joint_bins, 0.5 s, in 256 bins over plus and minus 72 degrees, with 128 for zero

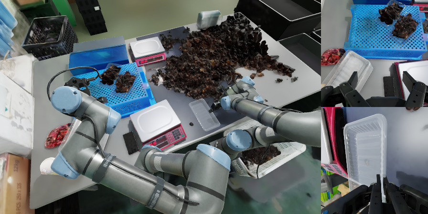R joints -99 -76 -146 -54 127 -12, 263 -321 106, 0 60 -80, 1 -80 -60, 7. L joints -44 -53 -110 -84 70 41, 376 371 438, 50 1 -87, 0 -100 -2, 88. Camera -90 207 1055, 47 -19 -86, -37 -93 0

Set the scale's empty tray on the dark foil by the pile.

103 103 137 126 121 95 20 128 128 128 128 128 128 255
